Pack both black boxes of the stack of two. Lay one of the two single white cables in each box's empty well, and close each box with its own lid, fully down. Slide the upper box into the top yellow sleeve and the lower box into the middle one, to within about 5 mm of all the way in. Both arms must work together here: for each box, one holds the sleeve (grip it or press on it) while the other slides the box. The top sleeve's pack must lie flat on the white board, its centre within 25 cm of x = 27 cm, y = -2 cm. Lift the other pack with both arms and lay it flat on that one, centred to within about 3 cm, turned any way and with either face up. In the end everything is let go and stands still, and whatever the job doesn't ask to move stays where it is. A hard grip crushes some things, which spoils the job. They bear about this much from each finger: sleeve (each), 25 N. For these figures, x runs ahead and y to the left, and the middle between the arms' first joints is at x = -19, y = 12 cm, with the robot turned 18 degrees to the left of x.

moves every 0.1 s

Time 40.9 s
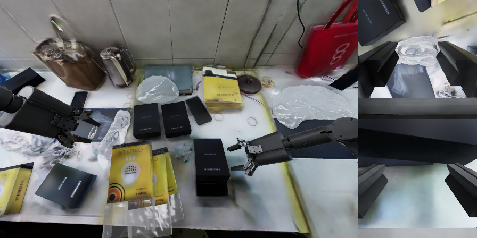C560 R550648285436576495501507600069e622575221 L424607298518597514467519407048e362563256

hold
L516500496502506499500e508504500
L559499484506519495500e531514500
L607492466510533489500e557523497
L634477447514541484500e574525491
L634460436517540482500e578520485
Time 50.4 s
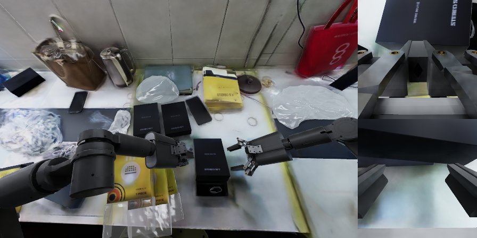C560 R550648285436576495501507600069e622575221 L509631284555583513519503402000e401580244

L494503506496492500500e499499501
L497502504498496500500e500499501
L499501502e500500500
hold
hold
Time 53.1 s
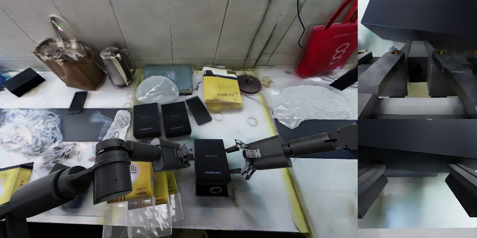C560 R545644281436577501502500600069e627575216 L510641283551584515526502403000e405584238

R500497485503499501500 L502497485
R500497485504499501500 L502497485
R499497485504500500500 L502497485
R499497485504500500500 L501496486
R499496485504500500500 L501496486
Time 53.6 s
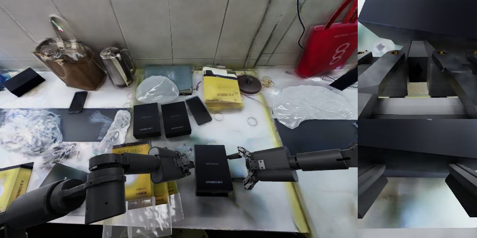C560 R545642274436577506502493600069e633573207 L510639276552584515526502403000e404587235

R499498487 L502498488e504508489
R500500488 L502500489e505508488
R499505491506499501500 L502505490
R499510493512499501500 L502510492
R499509494510500500500 L501508494
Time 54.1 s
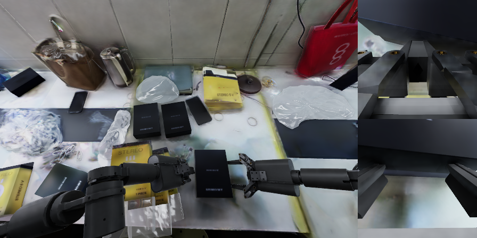C560 R545645270436576515501482598069e638571199 L510642271551584515525502403000e405591230

R499510496504500500500 L501509497498500501500
R499513498 L502511499496499503500
R499514499 L502512499496499503500e513495499
R499513499 L502512500496500503500e512495499
R498512499 L502512499496500503500
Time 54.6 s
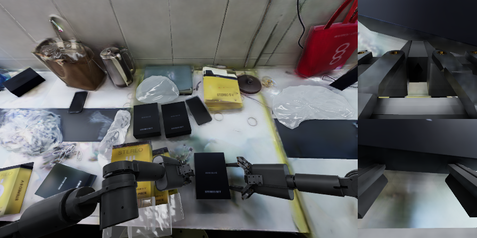C560 R545651270436575516500479598069e637573197 L510649270546588510526497404000e408590230

R504507499 L496506498
R510501500 L490500500
R514499499 L487500500
R510500499 L491500499
R503494499 L496496500
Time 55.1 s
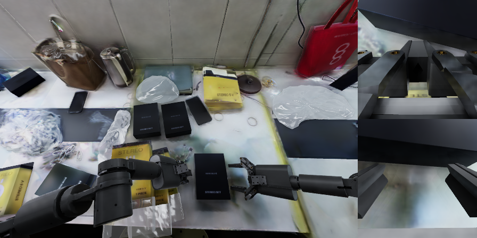C560 R549652269435575516501479598069e638572195 L507648270547588509526497403000e406589232

R500488500 L499490500
R500486500 L500488500
R500486500 L500489500
R500487499 L500490500e504499499
R501487500 L500490500
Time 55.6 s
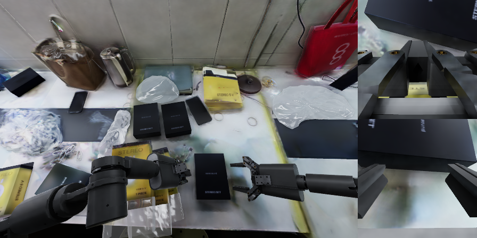C560 R549645269436575516501480598069e640569196 L507643270547588509526496404000e406589232

R500486500 L501489499
R500485500 L501488500
R500485499 L501488500
R500487499 L500489500
R500493500 L500494500
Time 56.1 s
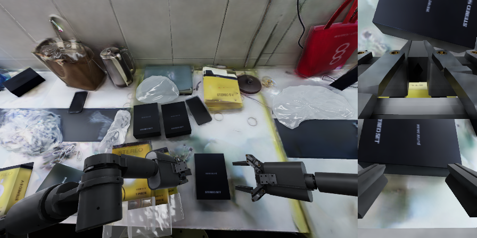C560 R549639269436575516500479598069e642566196 L507638270547588509526496403000e408587233

R500498500
hold
hold
R497500500501497499500e498502503
R490500501505490496500e491508514
R481498505509481491500e481513528
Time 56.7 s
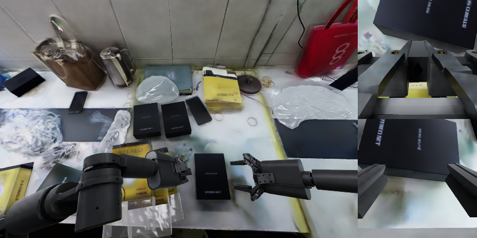C560 R546638269437577513489476596069e639567201 L507638270547588509526496403000e408587233

R478496511512474486500e472514543
R480491519515471482500e465509552
R486486526516472480500e462501555
R492482531515476480500e463494551
R497480529513482482500e468489542
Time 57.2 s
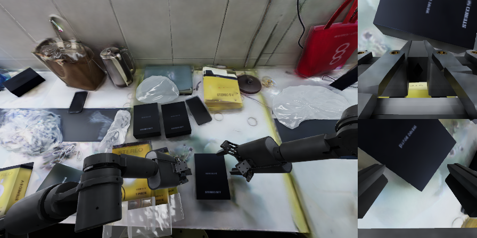C560 R540633280462592509438467571069e624569225 L507638270547588509526496403000e408587233

R499485519509489488500e480491526
R499493508503496496500e492496510
R499498501
hold
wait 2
R499503502502497498500e497501502
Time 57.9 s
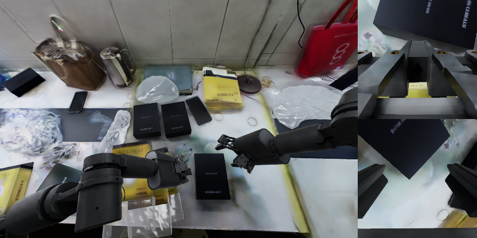C560 R540630284469594512431468565069e618567232 L507638270547588509526496403000e408587233

R496509506505490494500e488503508
R492514512509483488500e477504514
R488516517512477484500e468504519
R485513521514473481500e462503520
R484508524515472480500e460502519
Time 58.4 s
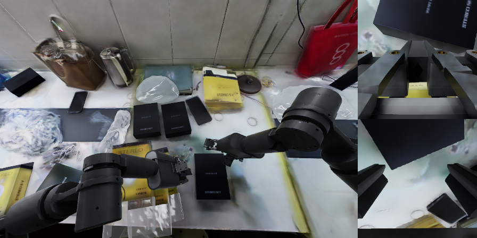C560 R535637292488597522405482527069e605569239 L507638270547588509526496403000e408587233

R484501524514474481500e462500517
R487497521511480484500e469498513
R491496513507488490500e480498508
R496498505503496496500e492499503
hold
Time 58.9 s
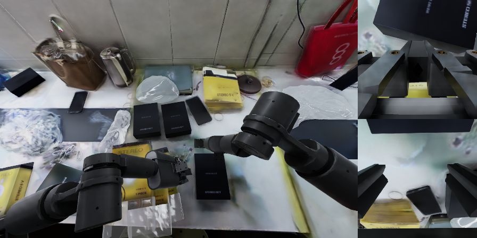C560 R531636299500594534400500501069e594569244 L507638270547588509526496403000e408587233

hold
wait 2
R500502500 L499495500
R499504500 L500488500
R499504499 L500485500
R499504499 L500485500
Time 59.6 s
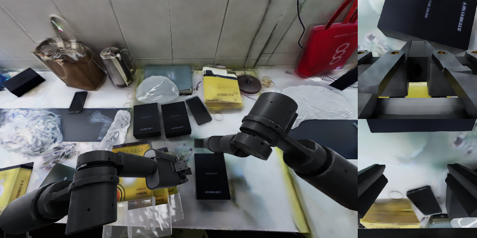C560 R531637300501594534400500501069e594569244 L506633270547588509526496403000e408586234

R500505500 L500486500
R499505500 L500486500e498491511
R499505499 L500486500e497490512
R499503499 L500490501
R500503500500499500500 L500490501
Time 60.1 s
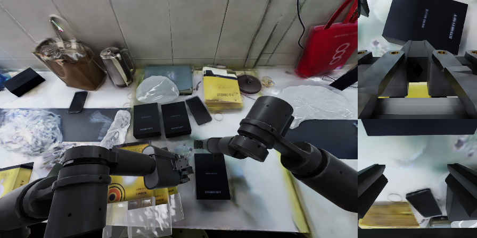C560 R530639299500594534400500501069e594570243 L507626270547588509526496403000e409582238

R499504500 L500487500
R499505499 L500486500
R499505499 L500486500e498490510
R500505499 L500485500e497488511
R500505499 L500485501
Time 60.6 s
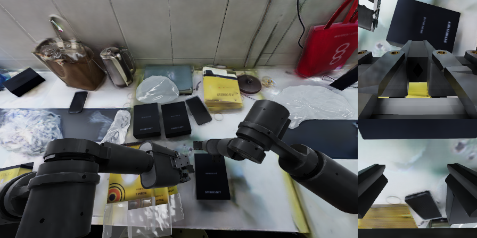C560 R530642299500594534400500501069e594571243 L507619269547588509526496403000e409578242

R499505499 L500486501
R499503500 L500490500
R499505500 L497491500
R499508499 L494489500e493492510
R499510498 L493487500499499500500e491490512
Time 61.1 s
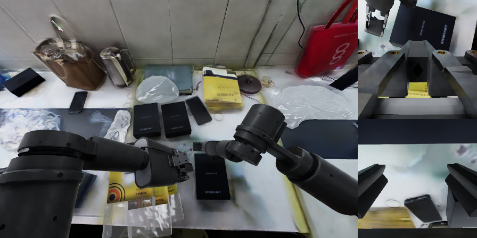C560 R530645299500594534400500501069e593572242 L506612269548588508526495404000e409574245

R499510499500499500500 L492488501
R498510499 L493488501
R498510499 L493488501
R499509498 L494489500499499500500
R500505498 L491494500e488495508
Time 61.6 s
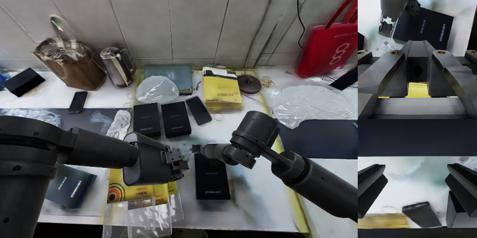C560 R529649298500594534400500500069e593574240 L502607269547588508527494404000e407571247

R500501497 L487498500499499499500e483497508
R499500497 L485499501499499499500
R500500497 L485499501498499500500
R500500496 L486499501
R500500496 L486500500498499500500
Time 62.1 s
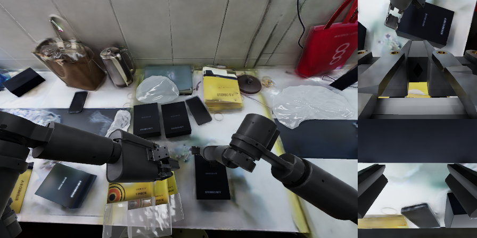C560 R529649297500594534400500499069e593575240 L495606270548588506529492405000e400572250

R500500497 L486500500
R501500498 L490500500
R500501494499500500500 L490500501499499499500e487499504
R500501489498500500500 L487500501e485500504
R500500488497500500500 L485500501498499500500
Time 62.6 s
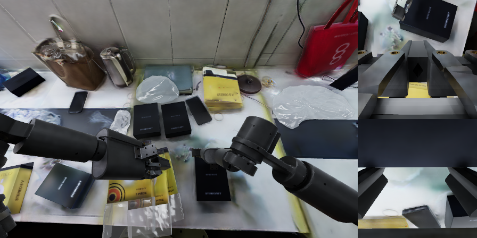C560 R529650294500594533400500500069e594575240 L489606270548588505530489405000e393573251

R500501487 L486500500
R500501487498500500500 L486501500499499500500
R500501488498500500500 L485501500498499500500
R500500488498500500500 L485500500
R500500489498500500500 L487500500499499500500
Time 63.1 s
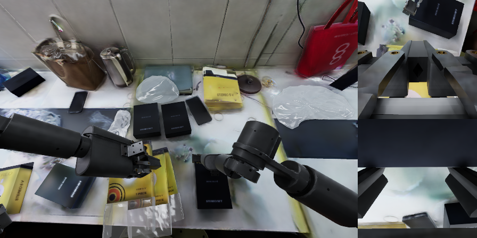C560 R529650288500596530400500499069e594576239 L481605271548587504532487406000e388574251

R500501489498500500500 L488501501499499499500
R500501488497500500500 L487501501498499499500
R500501487 L485500500
R500500487498501500500 L485500500499499500500
R500500487498501500500 L486501500498499500500
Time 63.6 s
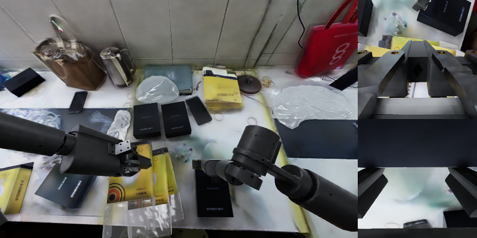C560 R529650281500597526400500500069e595576238 L474605271549587502534484407000e383576251

R500501488498500500500 L486501500
R500501488497500500500 L486500500499499500500
R500500489 L487500500499499500500
R499500489498500500500 L487500501498499499500
R499500488 L486501501
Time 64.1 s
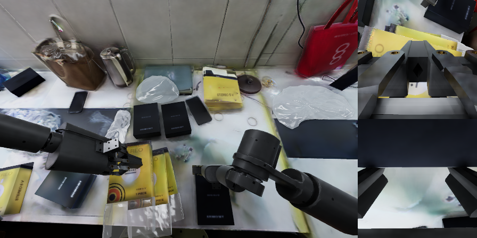C560 R528650276500598522400500500069e595577238 L467605272550587501535481408000e377577250

R500501487498500500500 L486501500499499500500
R500501487497500500500 L486500500498499500500
R500500488 L485500500
R500501487498500500500 L486500500499499500500
R500501487497500500500e502497502 L486501500498498500500
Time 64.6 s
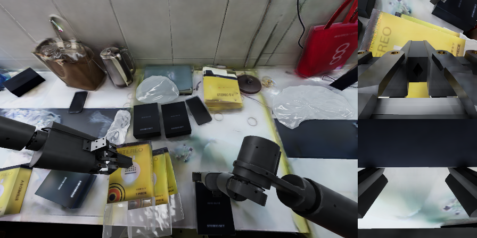C560 R528651268500598518400500500069e595578237 L460605272550587499537478409000e372578249

R500500489e502495503 L487501501
R500500489498500500500 L487500501e485498499
R500500489 L486500500499499499500e484498499
R500501488498500500500 L485500500498499499500
R500501488497500500500 L486501500
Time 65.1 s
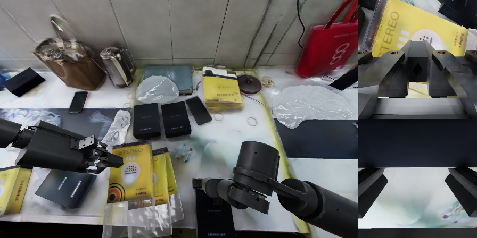C560 R528651263500599515400500500069e596577237 L453605272551586498538475411000e365578248

R500500487 L486501500498499500500
R499500487498501500500 L486500500
R499500488497500500500e501496502 L486500500499499500500
R500500489e502495503 L487501500499499500500
R501500496 L487500500498499499500
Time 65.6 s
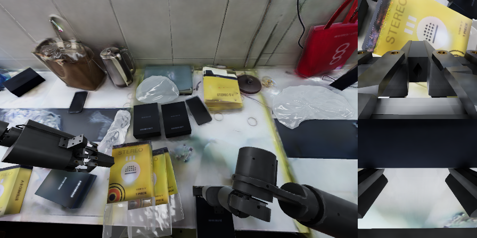C560 R528651256500599510400500500069e596577237 L446606272551586496540473412000e359578246

R500500501 L486500501
R500500503 L486501501498499500500e485496498
R500500503 L486501500e484496498
R499500503 L486500500499499500500
R499500503e501493505 L487500500
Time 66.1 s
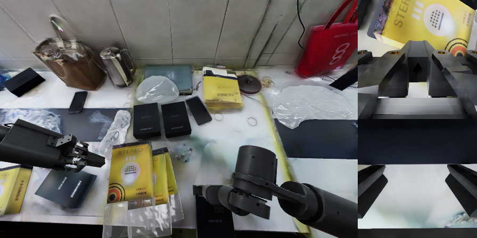C560 R528651257500599510400500500069e596577237 L439606273551586495541470414000e353577245

R500500502e502493505 L488500500499499500500
R500500502 L489500500
L493500500499500499500
R500496501500501500476 L498500500
R500493501500500500476
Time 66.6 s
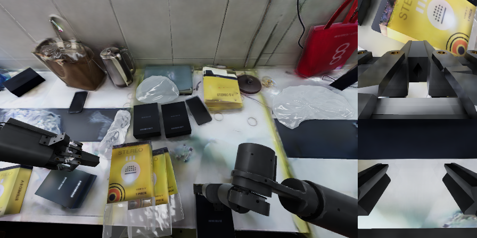C560 R528651258500599510400500501054e596575239 L435606273552585494541469414000e350577244

R500493501500500500482
R500493501
R500494501500500500505e501491506 Le495496501
R500495501e502491506 Le495495501
R500495501
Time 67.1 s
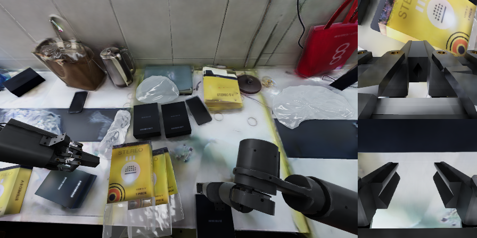C560 R528647259500599510400500500043e596572241 L435606272552585494541469414000e349577243

R500495500
R499496500
R499496500
R500497501
R500497501
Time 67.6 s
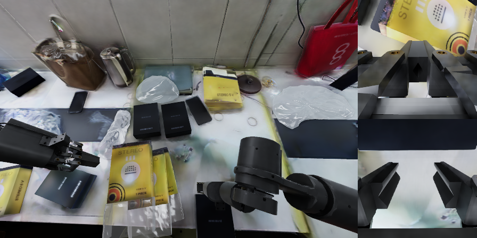C560 R528646259501599510400501501043e596571242 L435606272552585494541469414000e348577243

R500497500e502492504
R500497500e502491505
R500497501 Le495495502
R500498501 Le494495502
R500498500
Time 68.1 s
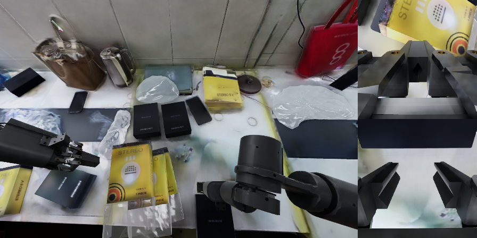C560 R528644259500599510400500500043e597568243 L435606273552585494541469414000e347576244

R500498500
R500497500
R500497500
R500498500e501492504
R500498500e501492504
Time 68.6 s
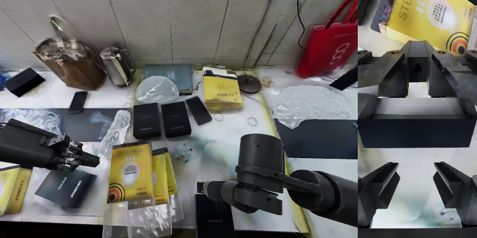C560 R528643259500599510400500500043e597567244 L435606272552585494541469414000e347576244

R499498501
hold
hold
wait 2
R495498503500502501500e498501500
R481491510501509505500e490505501
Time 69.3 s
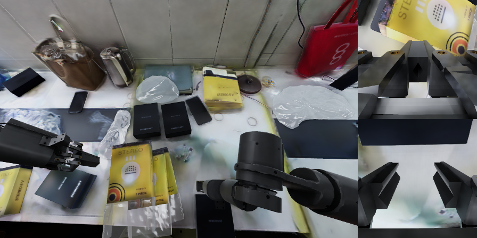C560 R526641261499599511400499504043e595566245 L435606272552585494541469414000e347575244

R464482519501518509500e480509501
R450474526500525513500e469513501
R442467529498531516500e462515500
R441463527495536518500e457515498
R443462523491538519500e454514496
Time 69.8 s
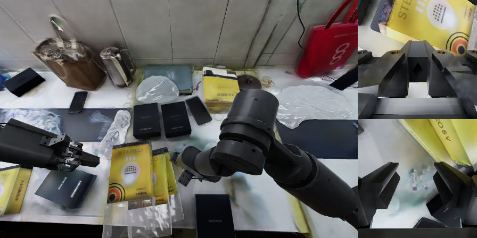C560 R499625275478597513422475557043e578572245 L435606272552585494541469414000e347575244

R449463519486538519500e454512494
R456467514483536517500e456509493
R464472508481533515500e460506492
R472478503482527513500e467504492
R480485501485520509500e476503493
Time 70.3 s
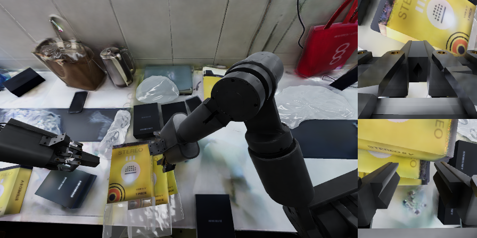C560 R480610281457590504476484596043e558576242 L435606272552585494541469414000e347575244

R488492499491511505500e485501496
R495497499497504502500e494501498
hold
hold
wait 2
R500504499 L499506502
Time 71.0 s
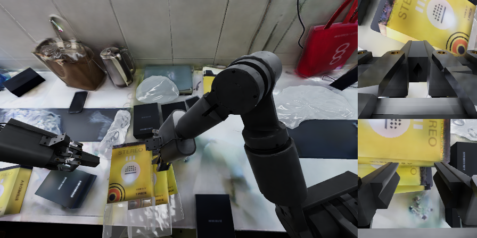C560 R478609281455589502483489598043e555577241 L435606273552585494541469414000e347576244

R501507499 L499511505
R501508499 L499513506
R500510500 L500514503
R499513500 L501514500
R499513500 L501515500
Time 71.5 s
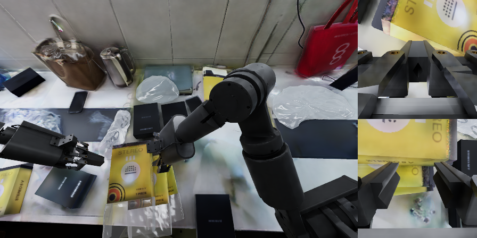C560 R478614281454589502484489598043e556579239 L435612274553585494541469414000e347578241

R499513499 L501515500
R500514500e507504498 L500514500e497502497
R500514500e508504498 L501514500e496501497
R499513500 L500515500
R499513500 L501515500
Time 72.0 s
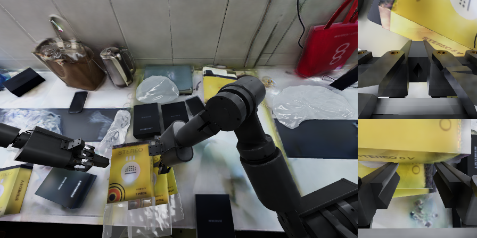C560 R478621281455589502484489598043e558582237 L436620274553585494541468414000e346580239

R497508499 L503508500
R495502499 L505502501
R494500499 L506500501
R494500499 L506500501
R494500499 L505500501
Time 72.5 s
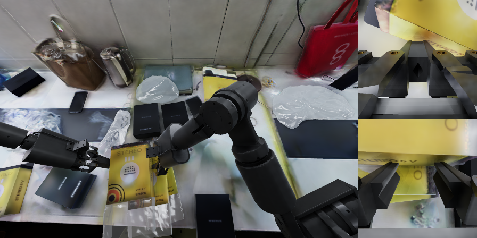C560 R476623280455589502484489598043e557582237 L437622274552585493541469414000e347581239

R495500499 L505500501
R497494499 L503494501
R498488500e502492508 L502488501e499490508
R499489500e504492508 L501490501e497490507
R505494501500500500500 L507495502500501500500
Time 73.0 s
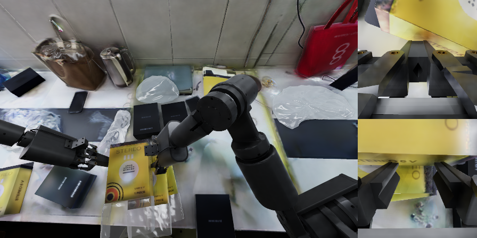C560 R476620281456590503485490598043e557580239 L438620275551586494541469414000e347579241

R510498501 L513498503
R513499502500501501500 L515498504500502500500
R513499502500502501500 L515499504
R513500501 L516499504
R511500501 L513499503500501499500
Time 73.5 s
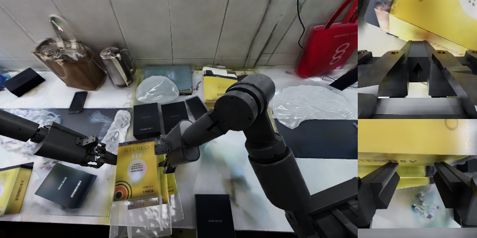C560 R483620281456590503487490599043e562581238 L444620277550586492540469413000e353578245

R510499502500501500500 L513499503
R511499502 L515499504500501500500
R513500501500501500500 L516499504500502500500
R513500502 L515498504
R513499502500501501500 L515498504
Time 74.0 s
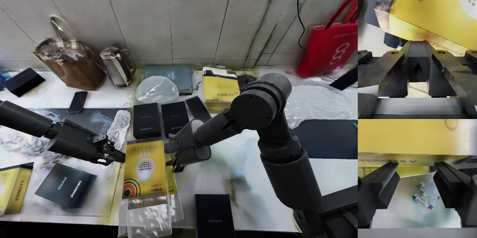C560 R490620282457590504489490599043e567583238 L451620279550586491537469413000e359576248

R511499501 L514499504500501499500
R511500501500501500500 L514499503
R512499502500502500500 L514499503500502500500
R512499502 L515499504
R513500502 L516499504
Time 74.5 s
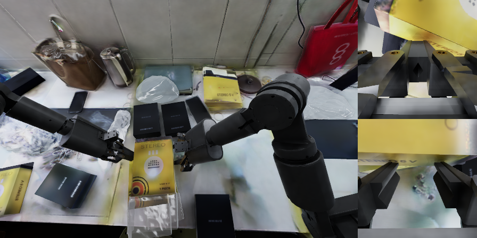C560 R497620283457590505492490599043e572584237 L458620280549586490535469412000e365575250

R513500502501501501500 L516499504500501499500
R511499501 L513499503
R511499501500501501500 L513498503500501499500
R512500502500501502500 L515498503500502500500
R512500502500501503500 L516499503
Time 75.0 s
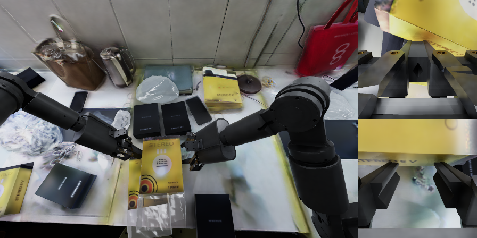C560 R503620284455589507494490599043e577585236 L465620282549586488533469411000e372573253

R513500502 L515499504500501499500
R513500502500501502500 L515499504
R510499501500501503500 L514499503500501500500
R510500501 L514499503501502500500
R512500502500501502500 L515498503
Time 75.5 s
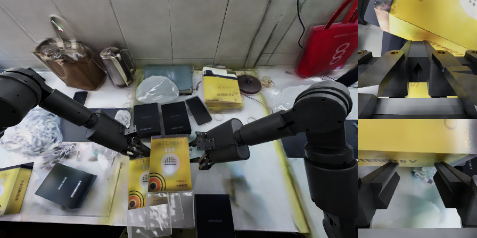C560 R510620285452587507496490599043e583587233 L471620284549586488531469410000e378570254

R513499502500501503500 L515498503500501499500
R513500502500501503500 L515499504
R512500502500501503500 L516499504500501500500
R511500502 L514499503
R511499501500501502500 L514498503500502499500
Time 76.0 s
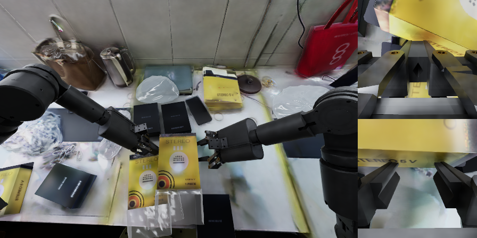C560 R517620285448585508499489599043e589589230 L478620285549586487529469409000e385567256

R511499502500501503500 L515499503
R512500502 L516498503
R513500502500501502500 L516499503500501500500e511486505
R513499502500502503500 L516499503e511484506
R511500501 L514498503500502499500
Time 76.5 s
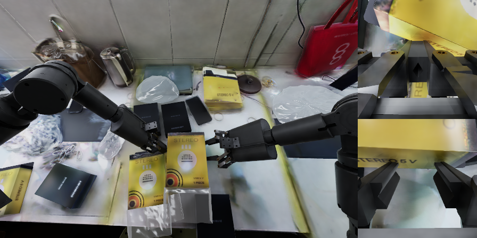C560 R524620286445583509501489599043e594590227 L485620287548586485527470409000e390562257

R510503501 L513502502501502499500
R510507500 L513506501502500499500
R510508500500501501500 L513507500503500498500
R510509499 L512508500504501498500
R510509499 L512508500504501498500
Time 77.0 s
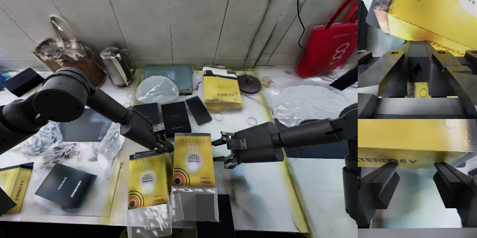C560 R530624286445583510503490599043e598591224 L491623288550586489524474406000e393563256

R507506499 L510506500
R507506500500501500500 L510506500502500499500
R509507500 L512507501503501498500
R510508499e512500493 L513508501504501498500
R510508500e512500493 L513508500503500499500
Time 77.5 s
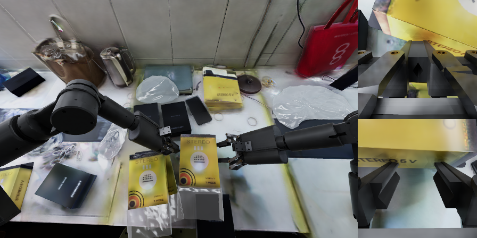C560 R535628286445583511504490599043e602592220 L496627289551585494523479405000e395566255

R510509500500501500500 L513508500503500498500
R507506499 L510505500503501498500
R507506499 L509506500503501499500
R509507500 L512507501503500499500
R510508500500501501500 L513508500503500498500
